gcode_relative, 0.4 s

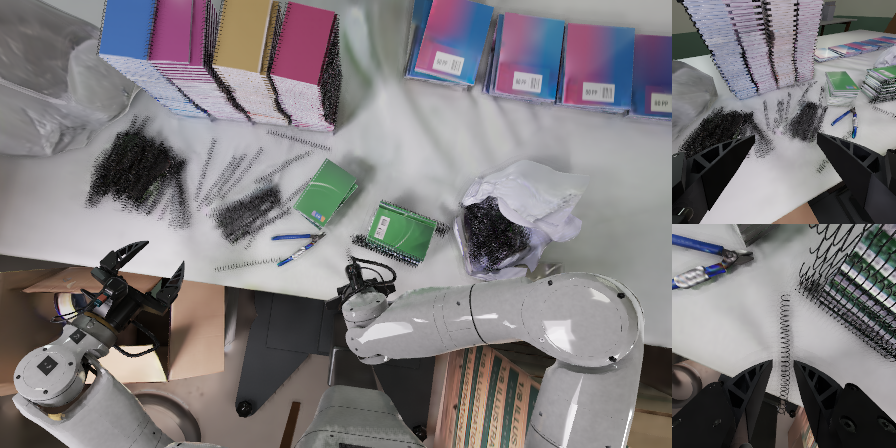R 232 25 21, 17 7 -98, 40 -92 0, 28. L 254 424 161, 76 -27 -59, -37 -93 -4, 90. Camera 333 83 931, 4 1 -100, 14 -99 -1

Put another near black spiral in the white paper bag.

T1 G91 G1 X0.1 Y0.1 Z-3.6 A0.2 B0.1 C-0.2 S0.0
